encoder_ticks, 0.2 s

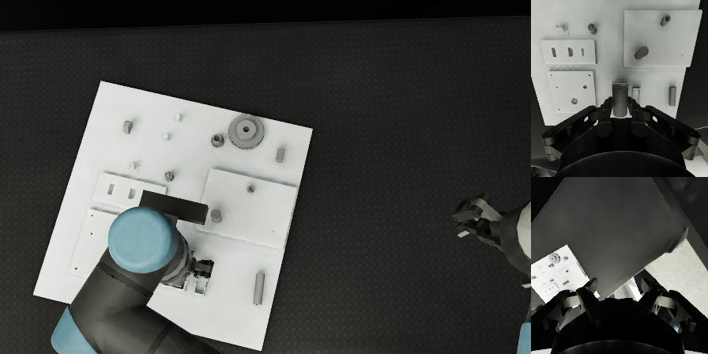R joints -204 -116 116 -89 -89 18, 331 -244 318, -1 2 -100, -67 -74 -1, 85. L joints -214 -91 140 -139 -90 -17, 364 170 64, 0 0 -100, -28 -96 0, 30. Camera 246 34 1099, 24 -1 -97, -5 -100 0
-270,726,3365,1039,1036,2258,85,-384,1010,3644,468,1024,1850,30

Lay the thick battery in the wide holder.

-270,726,3365,1039,1036,2258,85,-384,1013,3645,463,1024,1850,0
